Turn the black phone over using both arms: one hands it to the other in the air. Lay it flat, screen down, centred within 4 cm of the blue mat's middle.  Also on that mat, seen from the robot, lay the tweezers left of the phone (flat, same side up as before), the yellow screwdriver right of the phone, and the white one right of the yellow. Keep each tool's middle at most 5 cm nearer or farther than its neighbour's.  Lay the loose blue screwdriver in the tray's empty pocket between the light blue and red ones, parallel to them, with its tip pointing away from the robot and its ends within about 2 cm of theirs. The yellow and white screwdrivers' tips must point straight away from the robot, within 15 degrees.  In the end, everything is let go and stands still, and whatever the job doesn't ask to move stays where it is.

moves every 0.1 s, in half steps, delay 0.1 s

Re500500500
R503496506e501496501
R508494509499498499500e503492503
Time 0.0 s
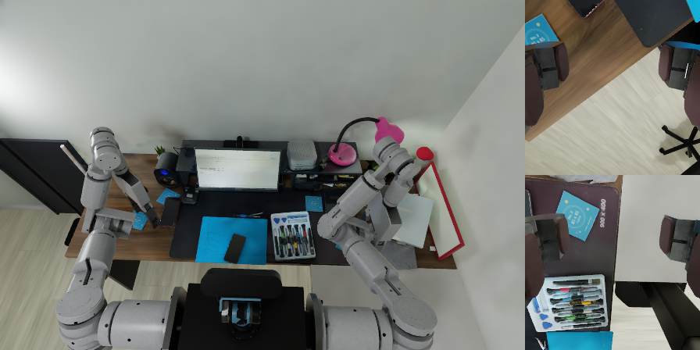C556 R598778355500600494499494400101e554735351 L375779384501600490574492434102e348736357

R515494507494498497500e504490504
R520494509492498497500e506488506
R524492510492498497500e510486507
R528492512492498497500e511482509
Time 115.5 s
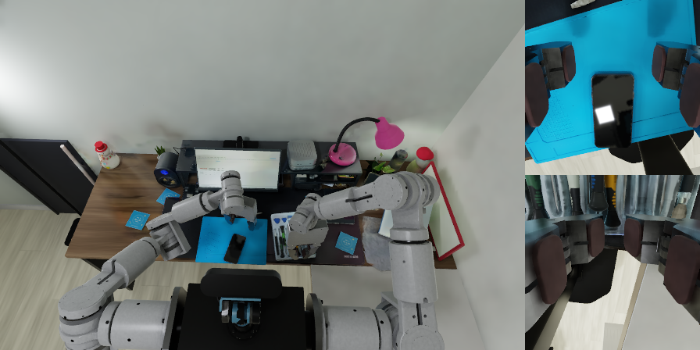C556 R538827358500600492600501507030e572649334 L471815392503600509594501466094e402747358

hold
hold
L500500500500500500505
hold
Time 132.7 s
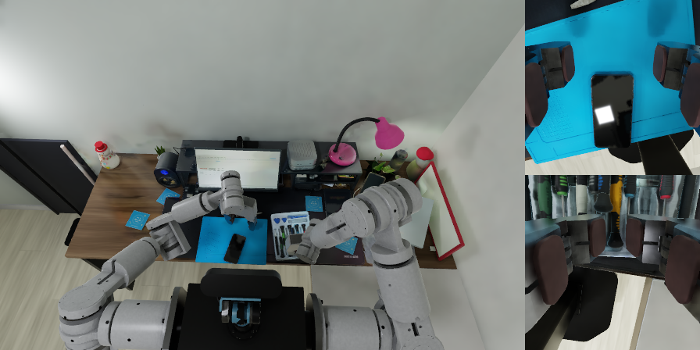C556 R536827363497599516600502509031e548643316 L472815392503600509594500466095e402747358

hold
hold
hold
hold
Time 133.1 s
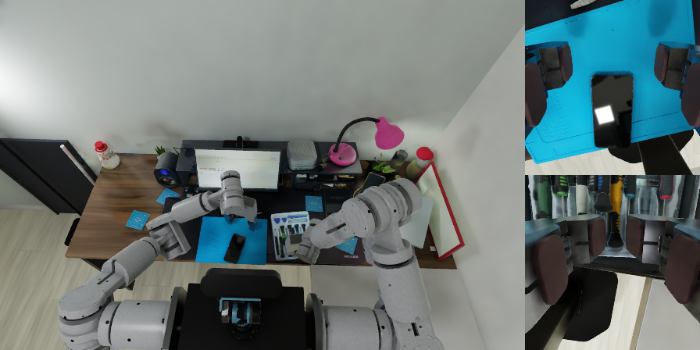C556 R536827363497599516600502509031e548643316 L472815392503600509594500466095e402747358

hold
hold
hold
L500500500500500500505
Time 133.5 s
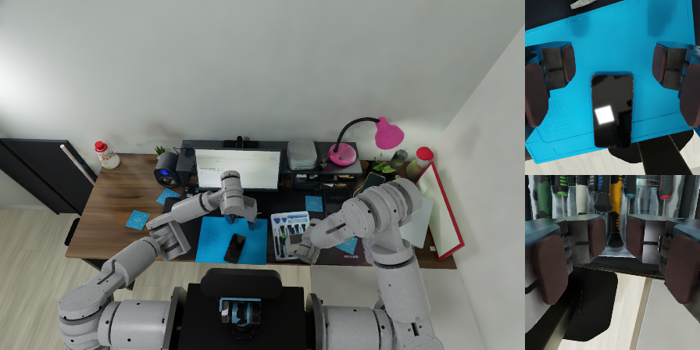C556 R536827363497599516600502509031e548643316 L472815392503600509594500466095e402747358

hold
hold
L500500500500500500507
hold
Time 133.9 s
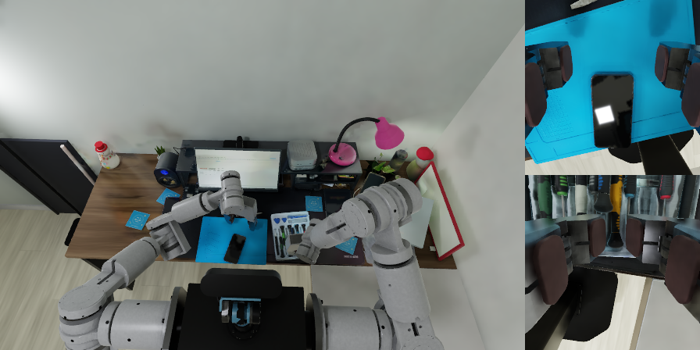C556 R536827363497599516600502509031e548643316 L472815392503600509594500467096e402747358

hold
L500500500500500500506
hold
hold
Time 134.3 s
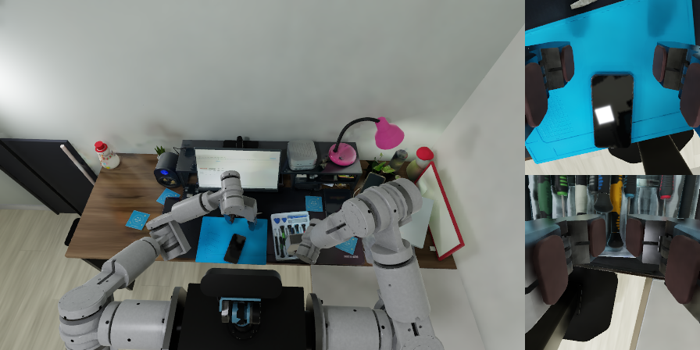C556 R536827363497599516600502509031e548643316 L472815392503600509594500467093e402747358

L500500500500500500505
hold
hold
hold
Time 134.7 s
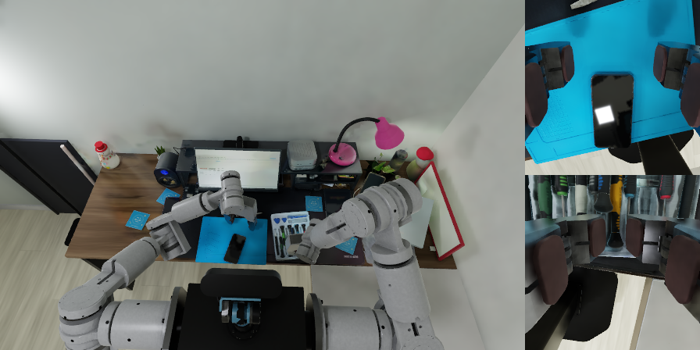C556 R536827363497599516600502509031e548643316 L472815392503600509594500467095e402747358

hold
hold
hold
hold
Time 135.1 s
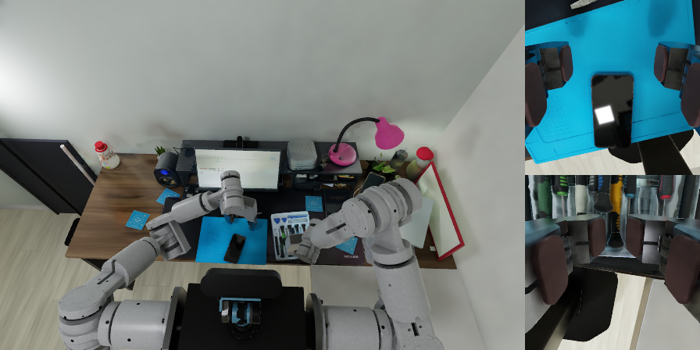C556 R536827363497599516600502509031e548643316 L472815392503600509594500467094e402747358

L500500500500500500505
hold
hold
L500500500500500500505
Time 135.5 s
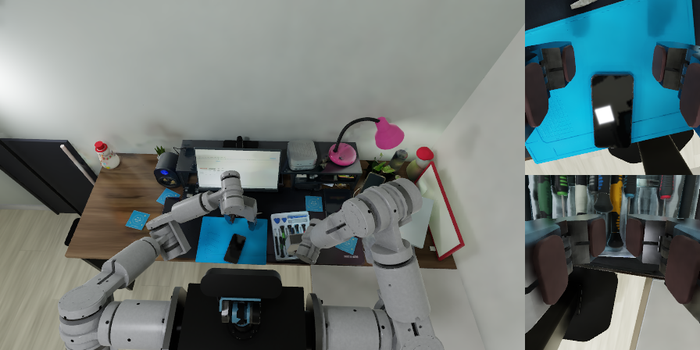C556 R536827363497599516600502509031e548643316 L472815392503600509594500467095e402747358

hold
hold
L500500500500500500507
hold
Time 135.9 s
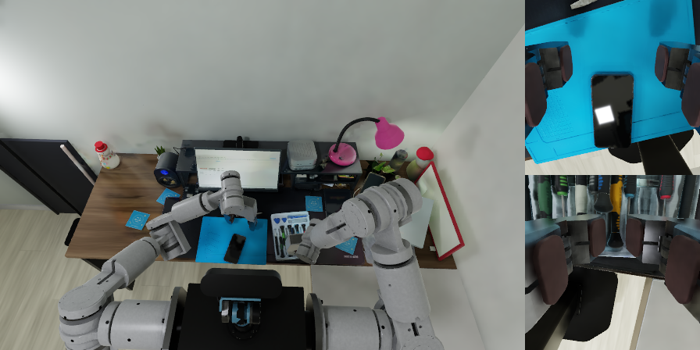C556 R536827363497599516600502509031e548643316 L472815392503600509594500467096e402747358

hold
L500500500500500500506
hold
hold
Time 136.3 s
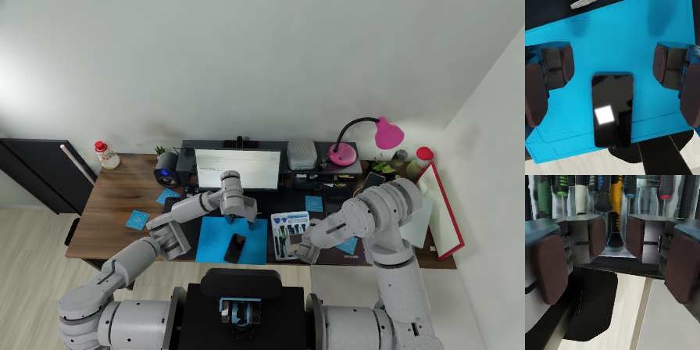C556 R536827363497599516600502509031e548643316 L472815392503600509594500467094e402747358

hold
hold
hold
hold
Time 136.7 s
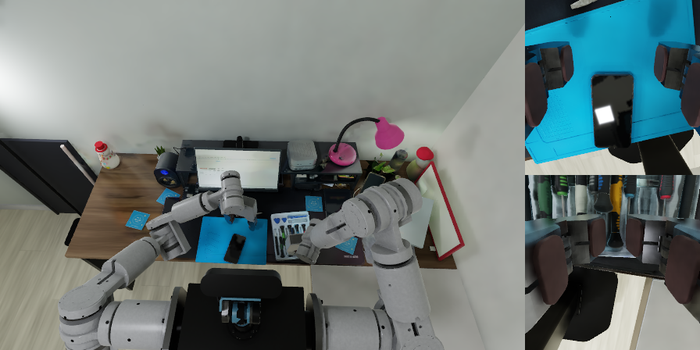C556 R536827363497599516600502509031e548643316 L472815392503600509594500467096e402747358

hold
hold
hold
R500500503
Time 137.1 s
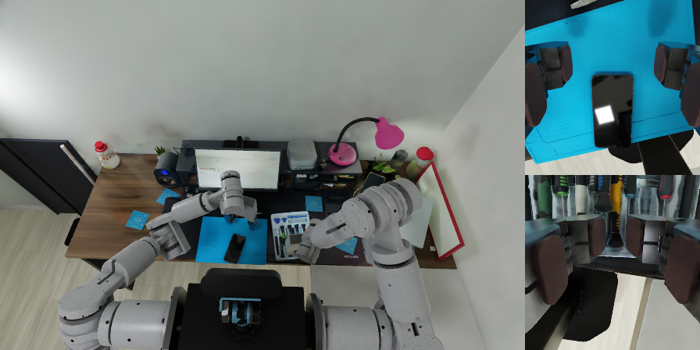C556 R536827363497599516600502509031e548643316 L472815392503600509594500467094e402747358

L500500500500500500505
R499500504
R499500504
L500500500500500500506
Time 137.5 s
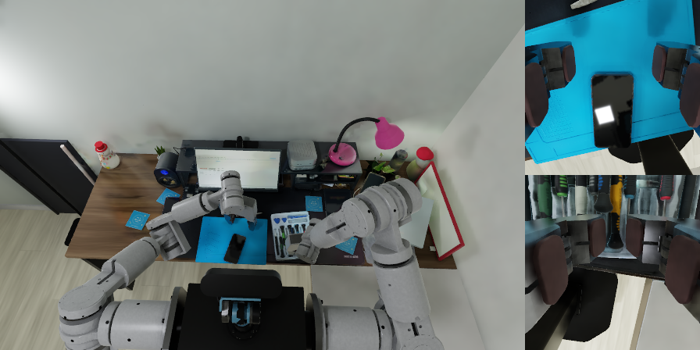C556 R536827363497599516600502508031e548643316 L472815392503600509594500467095e402747358

hold
R499502501
R500504500 L500500500500500500507
hold
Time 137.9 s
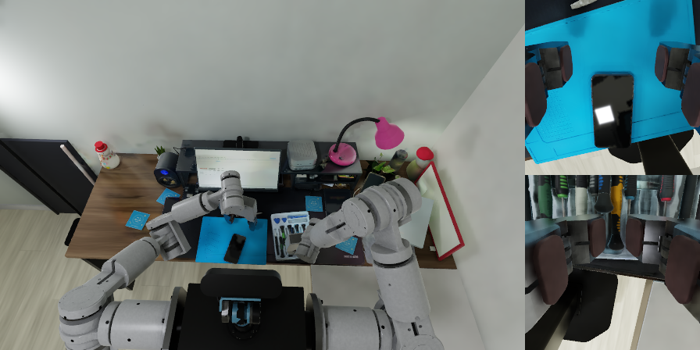C556 R536827364497599516600502508031e548643316 L471815392503600509594500467096e402747358

R500502500
R499502501 L500500500500500500505
R500504500
hold
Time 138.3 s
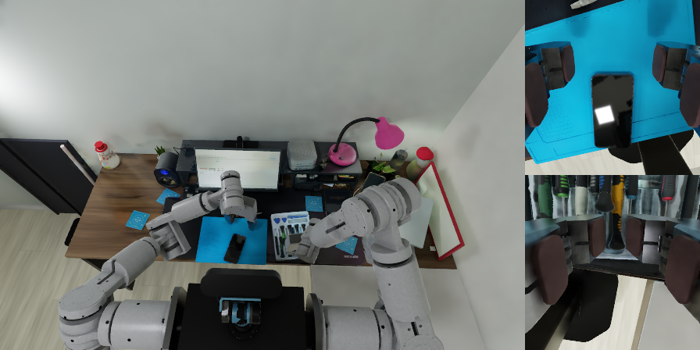C556 R536828364497599516600502509031e548643317 L471815392503600509594500467093e402747358

L500500500500500500505
R499502501
R499504501
hold
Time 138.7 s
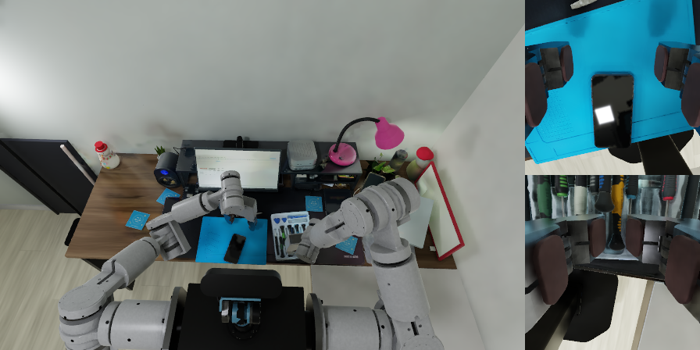C556 R536828364497599516600502509031e548643317 L471815392503600509594500467097e402747358

R500504500
hold
R500502500
R500502500
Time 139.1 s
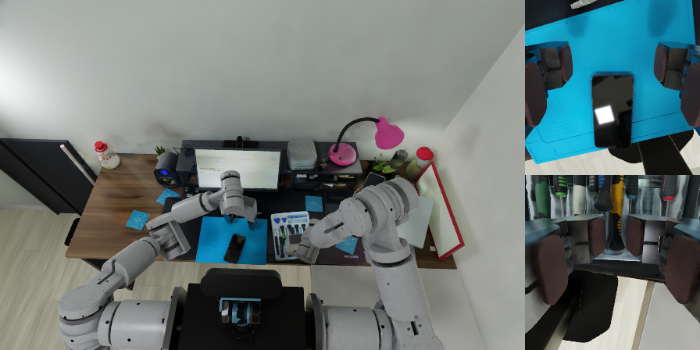C556 R536829364497599516600502509031e547644317 L471815392503600509594500467094e402747358

R500504500 L500498500500500500505
hold
R500500500
L500500500500500500507
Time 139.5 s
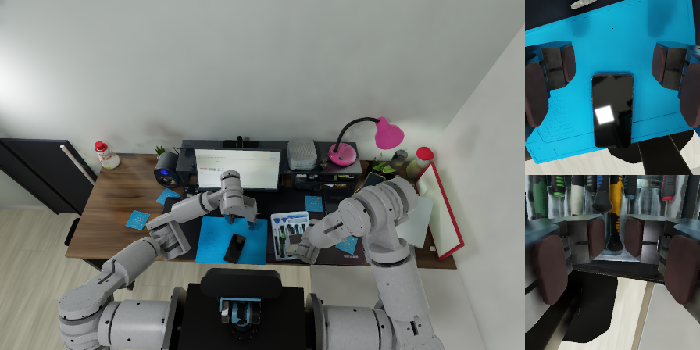C556 R536829364497599516600502508030e547644317 L471815392503600509594500467094e402747358

R500500500
R500498500
R501496499 L500500500500500500506
hold
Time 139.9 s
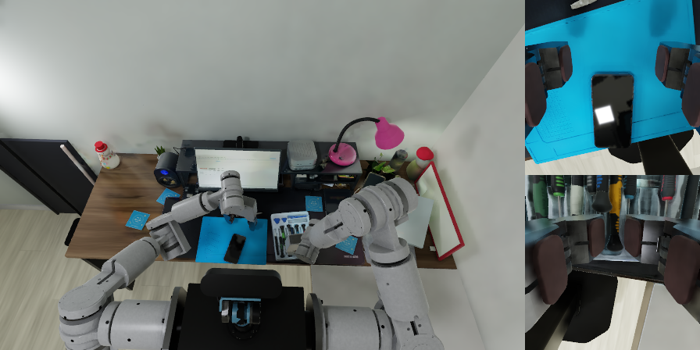C556 R536829364497599516600502508030e547644317 L471815392503600509594500467096e402747358

hold
L500500500500500500505
hold
hold
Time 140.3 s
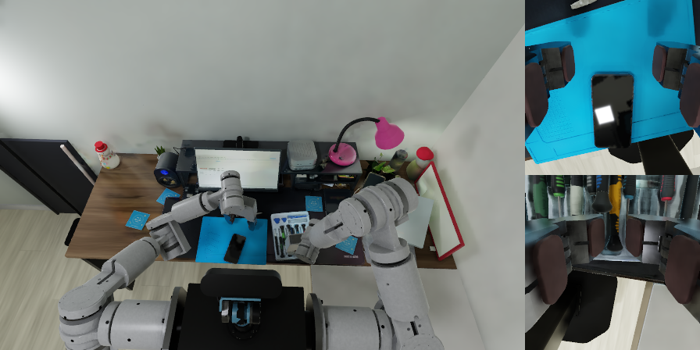C556 R536829364497599516600501509031e547644317 L471815392503600509594500467093e402747358

hold
hold
hold
hold
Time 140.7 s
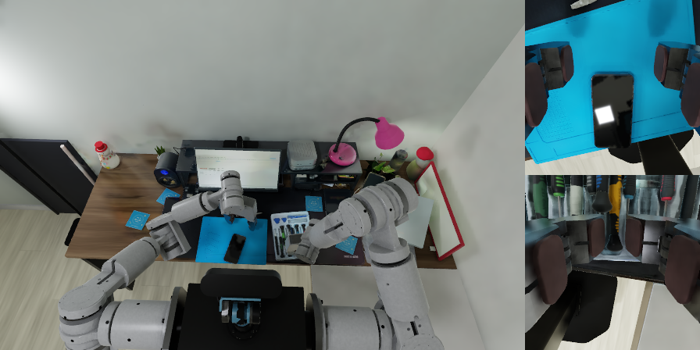C556 R536829364497599516600501509030e547644317 L471815392503600509594500467096e402747358

hold
L500500500500500500505
hold
hold
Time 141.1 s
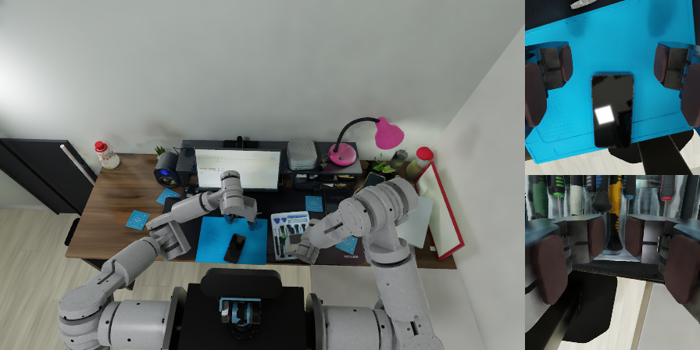C556 R536829364497599516600501509030e547644317 L471815392503600509594500467094e402747358

L500500500500500500505
hold
hold
L500500500500500500507
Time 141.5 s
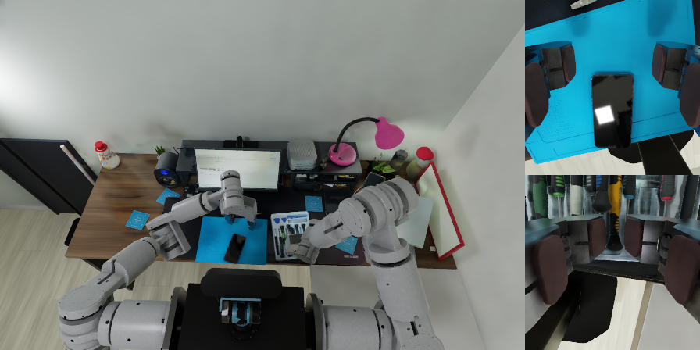C556 R536829364497599516600501509030e547644317 L471815392503600509594500467094e402747358

hold
hold
L500500500500500500506
hold
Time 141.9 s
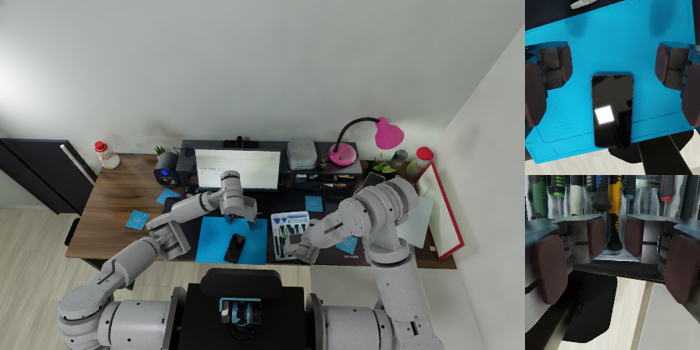C556 R536829364497599516600501509031e547644317 L471815392503600509594500467096e402747358

hold
hold
hold
hold
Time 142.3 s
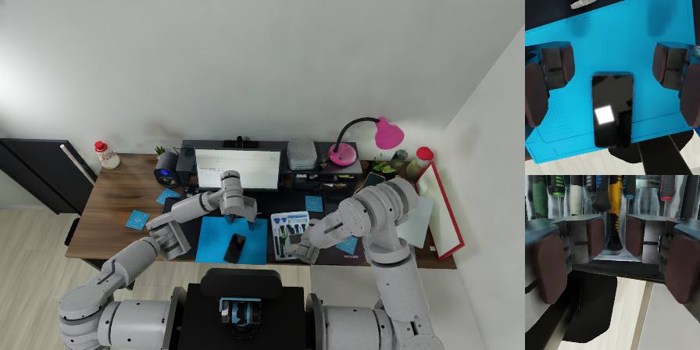C556 R536829364497599516600501509031e547644317 L471815392503600509594500467094e402747358

hold
hold
hold
hold
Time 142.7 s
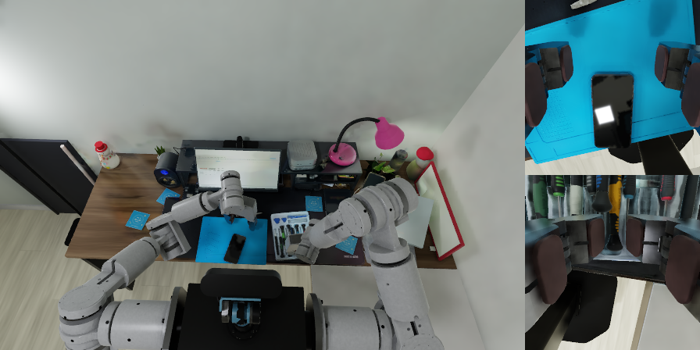C556 R536829364497599516600501509032e547644317 L471815392503600509594500467097e402747358

hold
L500500500500500500505
hold
hold
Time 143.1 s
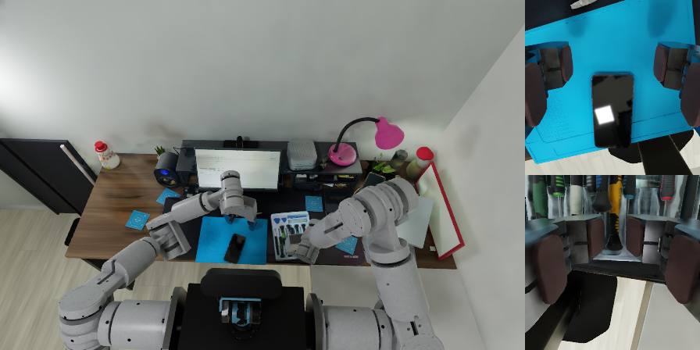C556 R536829364497599516600501509031e547644317 L471815392503600509594500467094e402747358

L500500500500500500506
hold
hold
L500500500500500500506
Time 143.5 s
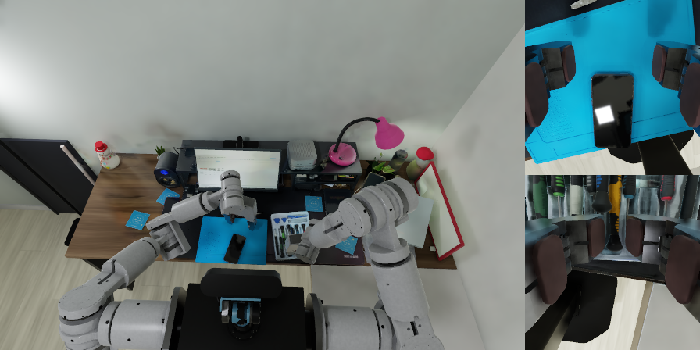C556 R536829364497599516600501509030e547644317 L471815392503600509594500467095e402747358

hold
hold
L500500500500500500506
hold
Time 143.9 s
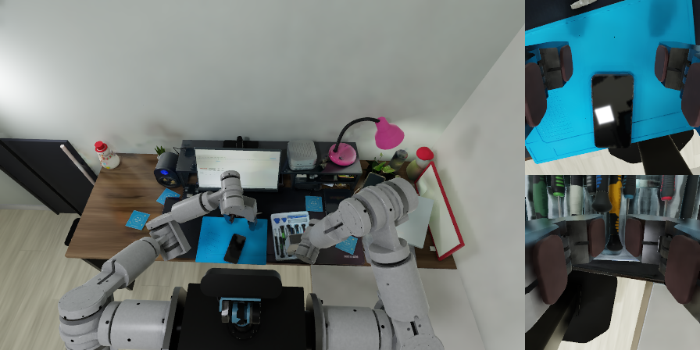C556 R536829364497599516600501509030e547644317 L471815392503600509594500467095e402747358

hold
L500500500500500500505
hold
hold
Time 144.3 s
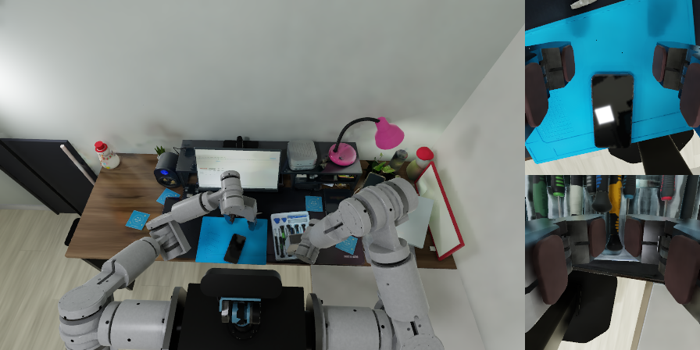C556 R536829364497599516600501509030e547644317 L471815392503600509594500467094e402747358

hold
hold
hold
hold
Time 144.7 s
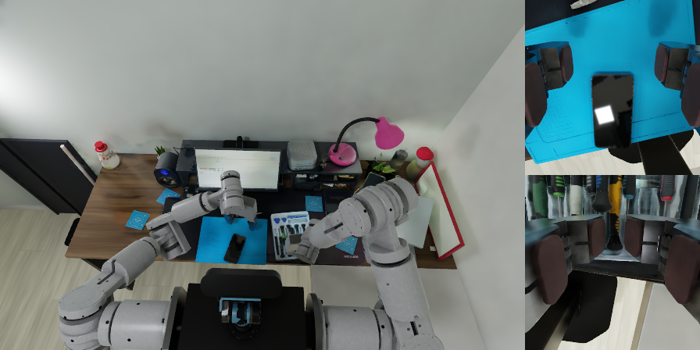C556 R536829364497599516600501509031e547644317 L471815392503600509594500467097e402747358

hold
L499500501500500500505
hold
hold
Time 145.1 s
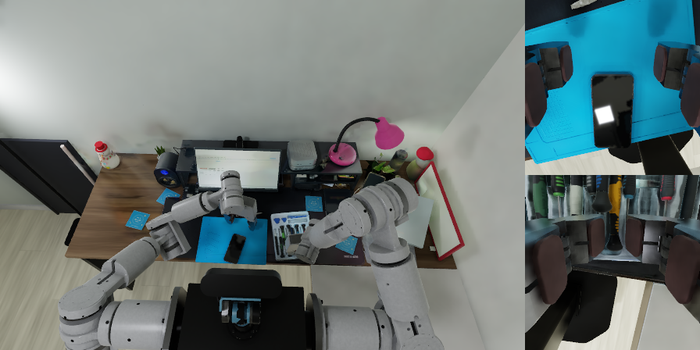C556 R536829364497599516600501509031e547644317 L471815392503600509594500467094e402747358

L500500500500500500506
hold
hold
L500500500500500500506
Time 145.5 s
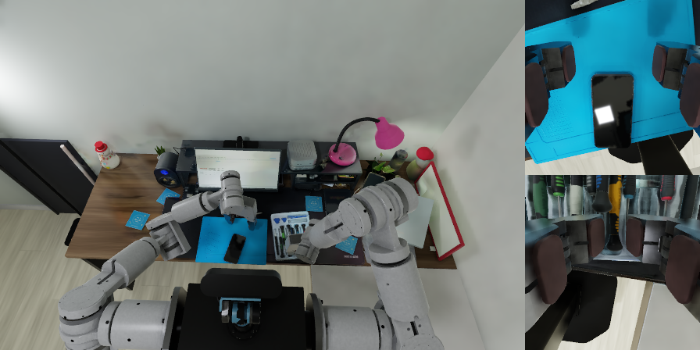C556 R536829364497599516600501509032e547644317 L471815392503600509594500467095e402747358

hold
hold
L500500500500500500506
L500512500500500500460
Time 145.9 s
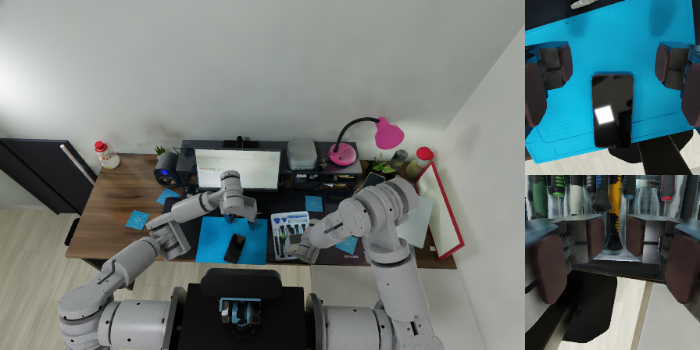C556 R536829364497599516600501509031e547644317 L471815392503600509594500467095e402747358

L499524501500498500460
L499530501
L499524501500498500486
L499522499500498500489
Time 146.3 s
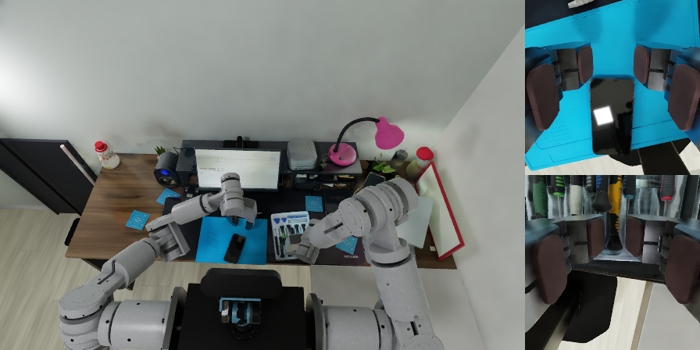C556 R536829364497599516600501509030e547644317 L472819393503599510595500468040e401749357

L499526501500498500514
L499526501
L500524500e506524486
L500524500500500500507e507526485
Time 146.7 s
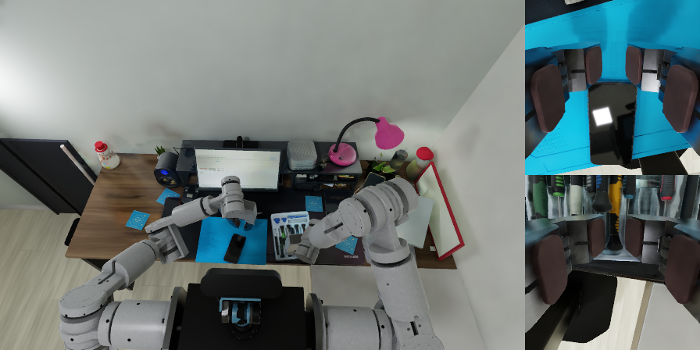C556 R536829364497599516600501509030e547644317 L471824393503599510595500469039e400752356

L501522493
L497520491
L494512486
L493504479500500500509
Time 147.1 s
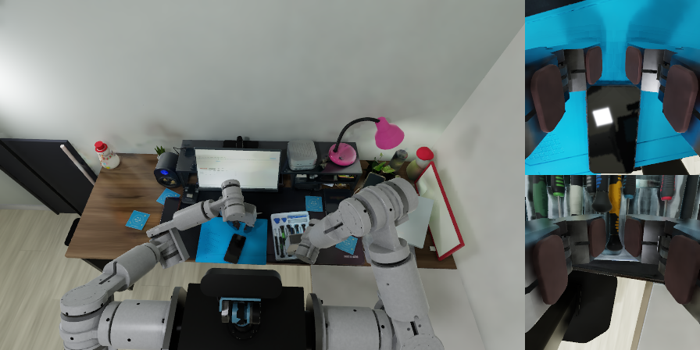C556 R536829364497599516600501509030e547644317 L471828392503599510595500469039e400756354

L493502476e504524484
L493502473e506526483
R500500500500500500488 L496502470500500500506
R500500500500500500490 L493500473
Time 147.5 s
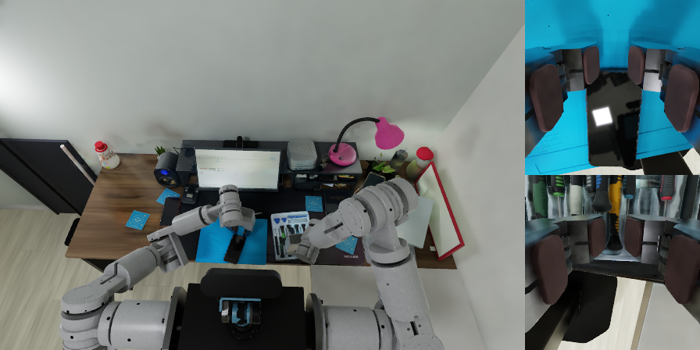C556 R536829364497599516600501509025e547644317 L470828387503599510595500469042e400761351

L495500483
L495502483
L493500476500500500508
L496500482e507518485
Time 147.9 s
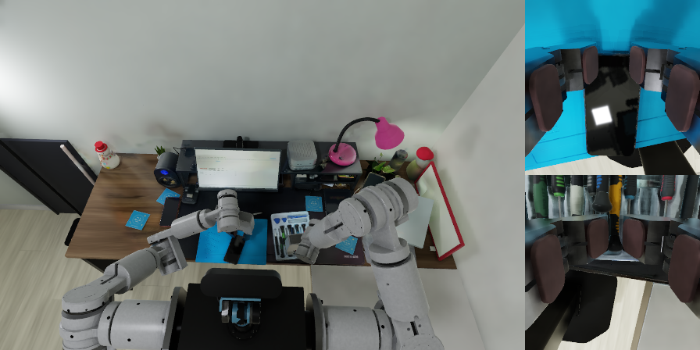C556 R536829364497599516600501509019e547644317 L468828383503599510595500469043e400763350

L496502484e509520483
L497502477
L497500486499500499508
L499500496
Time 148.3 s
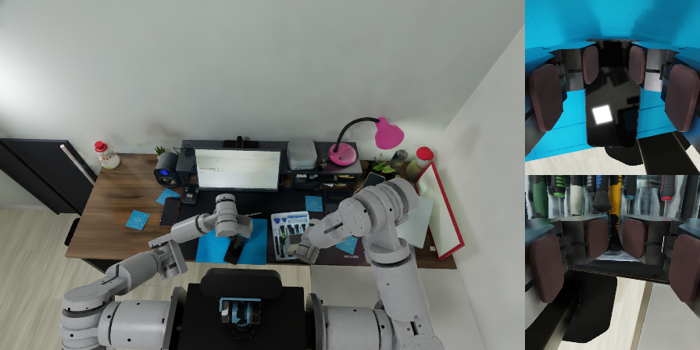C556 R536829364497599516600501509019e547644317 L467828379503599510595500469042e400766348

L501488501
L501478504500500500505
L503472506500500500505
L501478504
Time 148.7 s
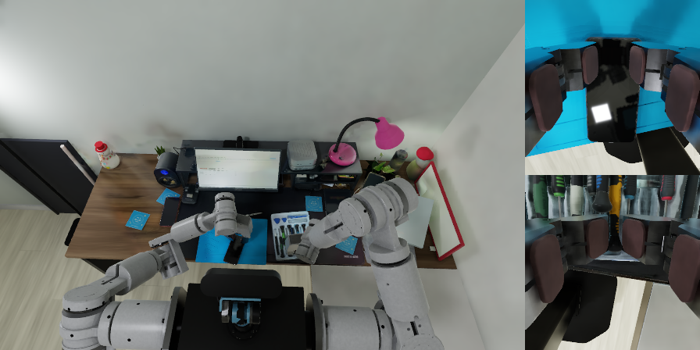C556 R536829364497599516600501509019e547644317 L467826379503599509595500469042e401765348

R500498500 L499478504
L493474504500500500508
R500498500 L491472506
R500496500 L491472506
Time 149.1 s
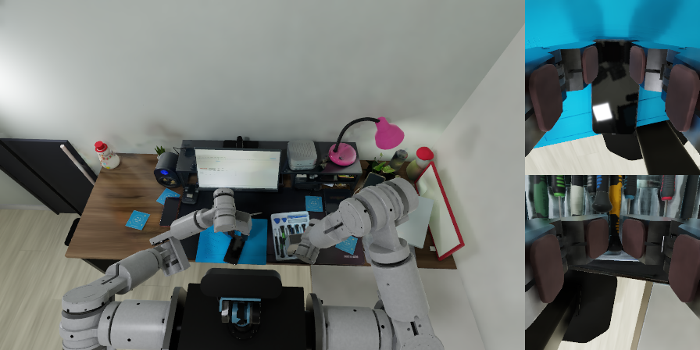C556 R536829364497599516600501508019e547644317 L466821380503600509595500469040e402763349

R500496500 L491474506
R500496500 L487478504499498501540
L480482503499496501540
L479482501500496500532e480486514
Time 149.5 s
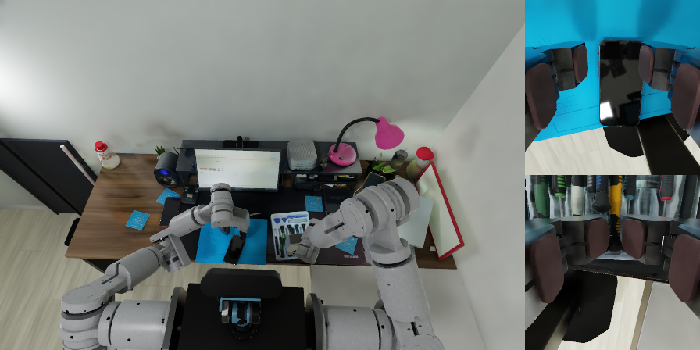C556 R536828364497599516600501508019e547643317 L464816380503600509595500470073e402760351

R500498500 L479482501499498499516e476484515
R500496500500502500500 L474482505
L477482503
L477482503499498501500
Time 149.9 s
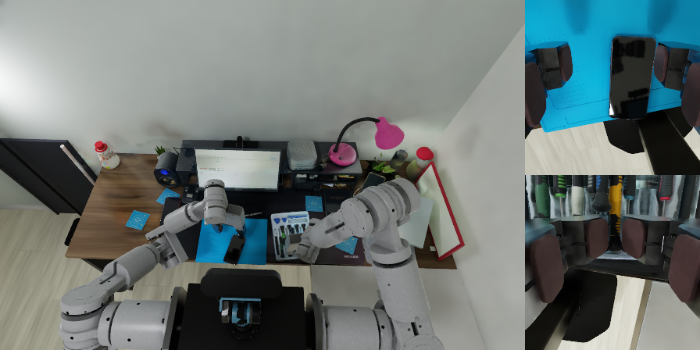C556 R536827364497599516600501508018e548643316 L459812381503600508596499471094e399758353

L486488503499498501505
R500498500 L486488503e481484513
R500496500 L479484501500498500500e474482514
R500496500500502500500 L474482505500496500506
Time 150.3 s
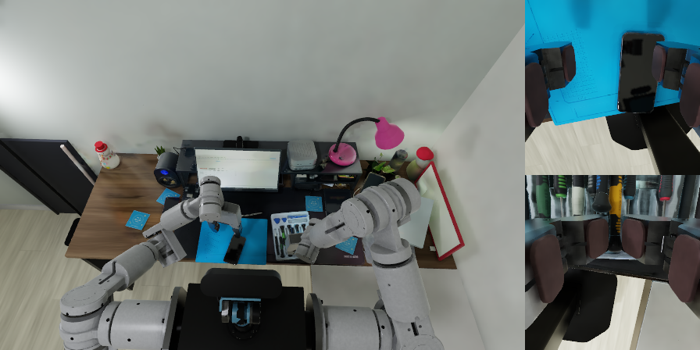C556 R536827364497599516600501508018e548643316 L455809381502600507596500472094e397756355

L479482504
R500498500 L477484503497498500500
R500496500500502500500 L479482501497498500507
L479482501e479482513
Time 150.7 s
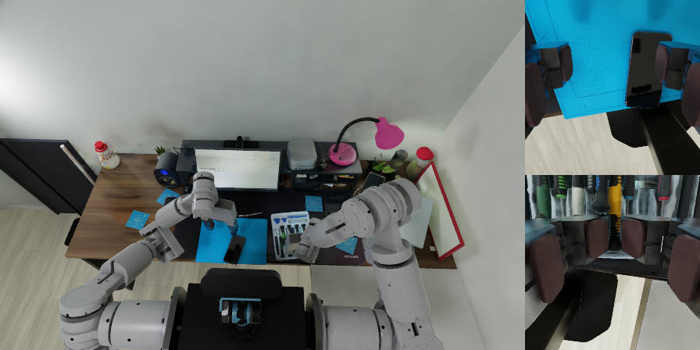C556 R537827364498599516600501507018e548643316 L450806381502600506596499474096e394754356

R500498500 L480484503500498500500e476480512
R501496501 L477484505500496500506
R500496500500502500500 L477484503
R500496500 L477484503499498501500
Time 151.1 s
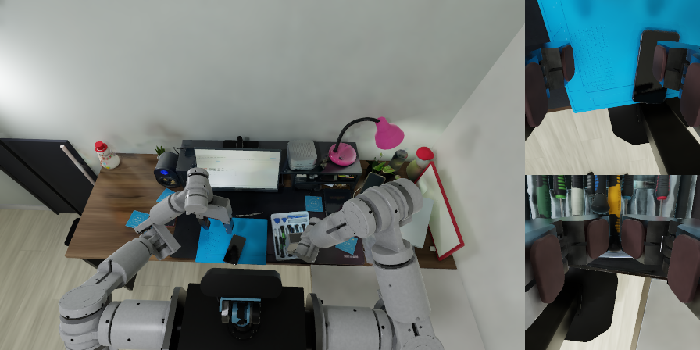C556 R537826364498599516600501506018e548642316 L446802382502600505597499475093e390751358

L477482503499498501505e480478511
R500496500 L477482503e473478512
R501496499500502500500 L476482504500498500500
R501496501 L477482503499496501500
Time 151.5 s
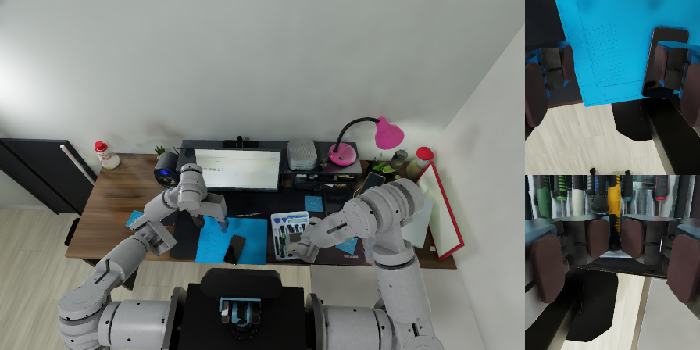C556 R537825364498599516600501506018e549642315 L441799382501600504597500476096e386748360

L480484503
R500496500 L480484503e479484507
R500494500 L477484503499498499500e474482508
R500494500 L475482503
